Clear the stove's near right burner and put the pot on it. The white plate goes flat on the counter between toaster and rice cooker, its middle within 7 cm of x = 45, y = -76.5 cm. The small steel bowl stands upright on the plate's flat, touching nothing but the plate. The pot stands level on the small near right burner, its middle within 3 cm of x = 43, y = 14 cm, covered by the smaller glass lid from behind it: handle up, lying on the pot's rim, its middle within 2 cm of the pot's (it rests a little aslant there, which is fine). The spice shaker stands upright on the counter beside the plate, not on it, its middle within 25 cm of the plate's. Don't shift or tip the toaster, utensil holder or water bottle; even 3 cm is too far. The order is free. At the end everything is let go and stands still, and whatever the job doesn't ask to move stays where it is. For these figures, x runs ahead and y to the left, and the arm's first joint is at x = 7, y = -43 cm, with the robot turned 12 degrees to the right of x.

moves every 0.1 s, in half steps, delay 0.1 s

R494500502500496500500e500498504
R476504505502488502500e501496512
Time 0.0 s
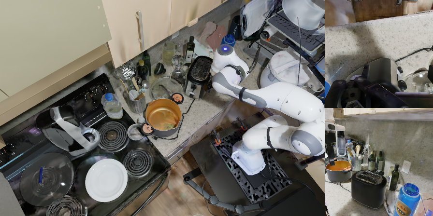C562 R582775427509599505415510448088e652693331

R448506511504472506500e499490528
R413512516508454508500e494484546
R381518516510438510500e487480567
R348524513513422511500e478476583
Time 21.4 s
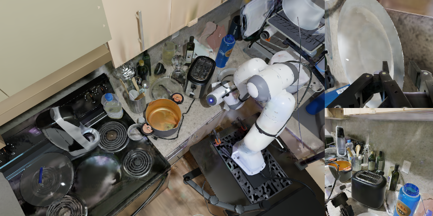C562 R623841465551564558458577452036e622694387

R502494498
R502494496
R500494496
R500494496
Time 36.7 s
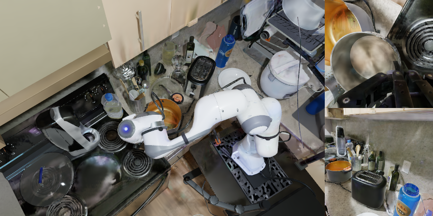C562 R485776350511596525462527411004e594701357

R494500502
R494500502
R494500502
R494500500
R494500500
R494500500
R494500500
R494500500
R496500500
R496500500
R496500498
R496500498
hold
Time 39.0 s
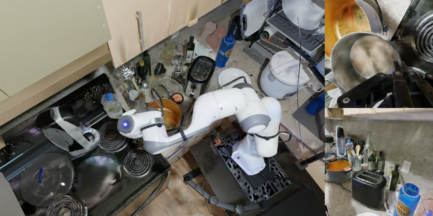C562 R485776367513595528457531415004e596700360

R613502757506524500496e592454540
R670504790508530500496e618446534
R649506719506522502496e605452521
R710512750504528502496e629450514
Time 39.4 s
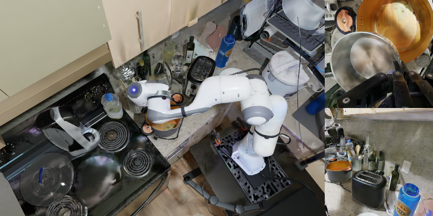C562 R500776410520593529445536424004e604696367

R662510654502518502496e602462499
R731518687502526502496e626460490
R676516622502518504496e599468483
R754526650500528504496e623468472
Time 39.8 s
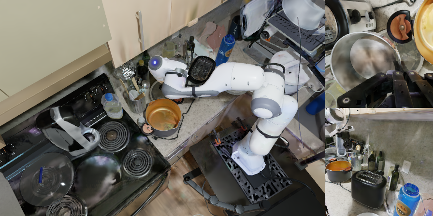C562 R527778440525593527436537433004e616691370

R693522595500520504496e597476471
R761534605498526506496e616476458
R691528559498518506496e590484462
R749540556496524508496e607486445
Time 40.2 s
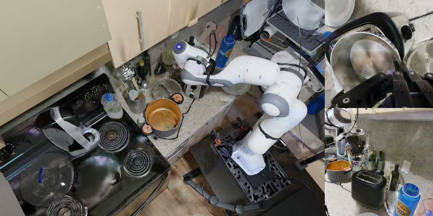C562 R560781460530593523427537442004e628689368

R784552536494528510496e613490428
R723544515494522510496e593492435
R724552491495522514496e592498423
R697552466497520516496e582502418
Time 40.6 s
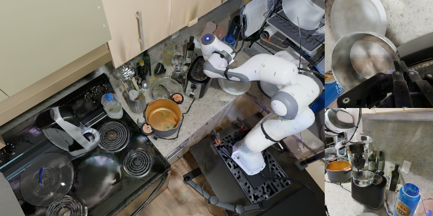C562 R592786468531594516420535451004e639687364

R676554455497518516496e574504416
R630544456499512514496e559506427
R572528462501506512496e541506444
R527516471502502510496
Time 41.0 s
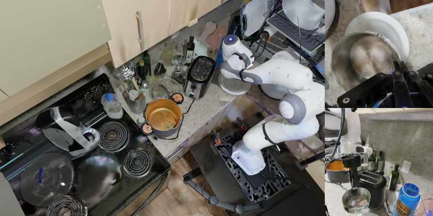C562 R619793465528595510414530459004e647687357

R505510478504498508496
R501510484504498506496
R503510486502498506496
R503510486
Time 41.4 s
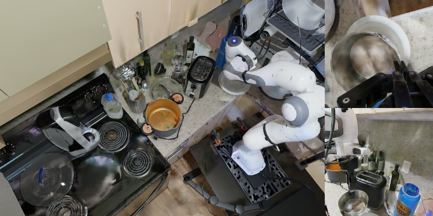C562 R619793464527596511414529459004e648688354

R503508488
R506504490
R506502496
R504500498
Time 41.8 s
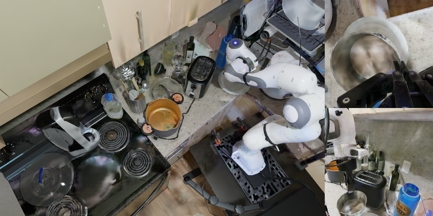C562 R619794462525596512413528459004e649688353

hold
hold
hold
hold
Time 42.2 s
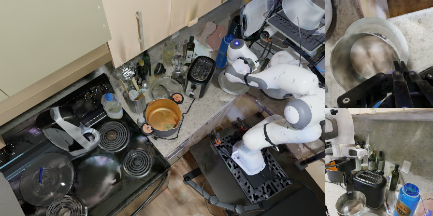C562 R620794462525596512413528459004e650688352

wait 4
R498502502
R498502502
R498500502
R498500502
R496500504
R496498504
R498498502
hold
hold
hold
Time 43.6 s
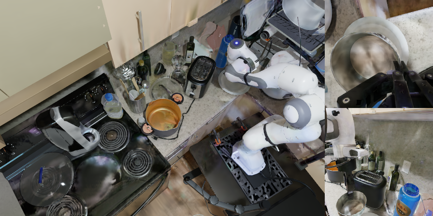C562 R619794462525596512413527459004e649688353

hold
R506526510
R511554521500496500496
R511554521
R517570525500494498496
R521578529502492498496
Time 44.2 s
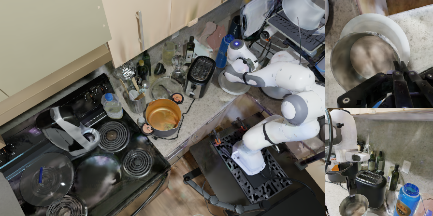C562 R620799465524597511413526458004e647688357

R526588535502490498496
R525572527502490496496
R527574527502490496496
R525576529502490496496
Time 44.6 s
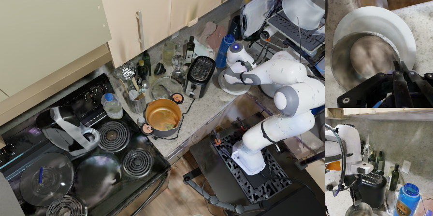C562 R622812470523597512415526455004e642688366

R526578531504490498496
R526588531502490498496
R521590527502490498496
R517574521502492498496
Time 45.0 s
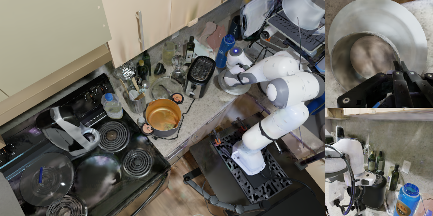C562 R625824474522597513416525452004e638689376

R513566515502494496496
R511556513502494496496
R509548514502496498496
R506534510
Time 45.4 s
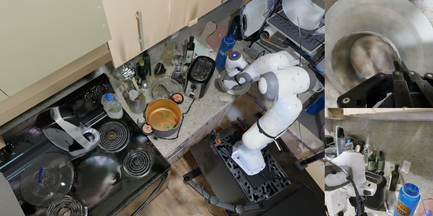C562 R626833476522597513417526450004e633691384

R506528508
R504524506
R502522504
R502520502
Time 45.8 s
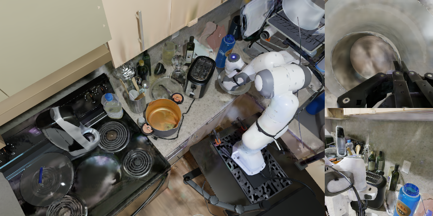C562 R627837477522597513418526449004e631693388

R502518502
R502518502
R502518502
R502516502
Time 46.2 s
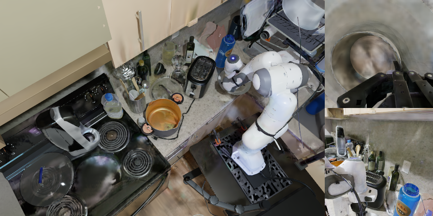C562 R627840477522597513418525449004e630694390

R502510502
R502504500
hold
hold
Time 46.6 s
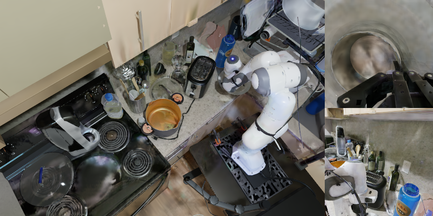C562 R627841477522597513418526449004e629695391

R502502498504500498524
R502502498504500500524
R500502496502500500522
R500502494500500500513
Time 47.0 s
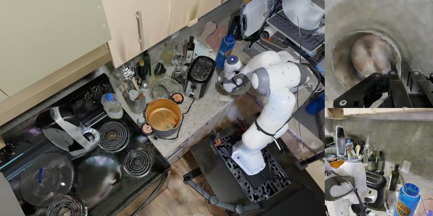C562 R627841478523596515418527449024e629695391

R500502492
R500500494
R498500496
hold
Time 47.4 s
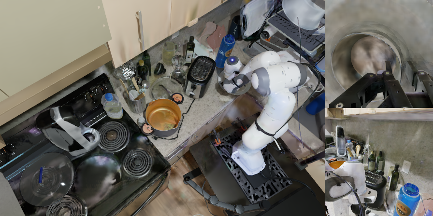C562 R627842477523596515418527449028e630695391

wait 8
R490468492
R481438485
R458408460500496500500
R437388433498492500500
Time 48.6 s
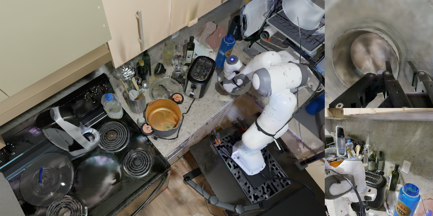C562 R625837477522596516419527448028e632693386

R417386408498490500500
R409390392498488500500
R406396386498486498506
R408402384496486498506
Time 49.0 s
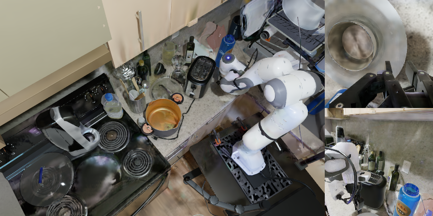C562 R610821466521596518423528443029e638688370

R410406386496486500506
R408408386496488500500
R419424398494492502500
R427438407494496502500
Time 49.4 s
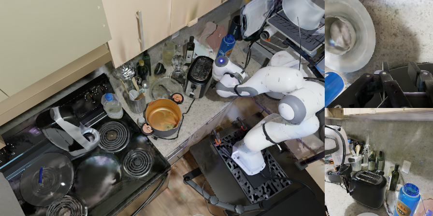C562 R595807452520596521428529437035e646687357

R436450419492498502500
R455468436492500502500
R451474438492506502500
R443478437490510504500
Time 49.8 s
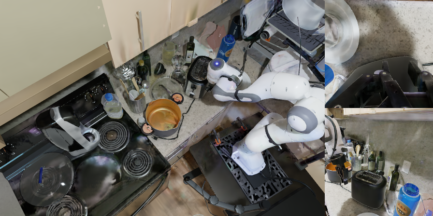C562 R588801444518596521429528436035e650688351

R431476431490512504500
R439478443490510502500
R435480443490514504500
R431486441488520507500
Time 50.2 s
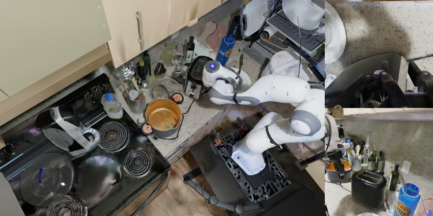C562 R578799435516597520425525439035e651688349

R423488434486524507500
R435492443488520505500
R429500445486522505500
R423508444484528507500
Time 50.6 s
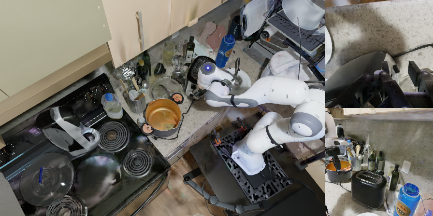C562 R569797428512598517418519447035e649688349

R415512440484532507500
R409516438484536509500
R405518437484536509500
R409518440485536511500
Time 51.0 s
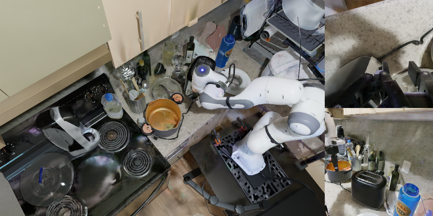C562 R558798420509599511409513461035e646688351

R411518444485534511500
R418518452487530511500
R424516458486526509500
R432514461488522509500
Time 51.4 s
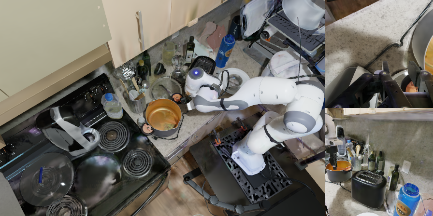C562 R548800413505600507403506475035e641687354

R444512469488516507500
R453510472490514504500
R457508476490512504500
R459508476490510504500
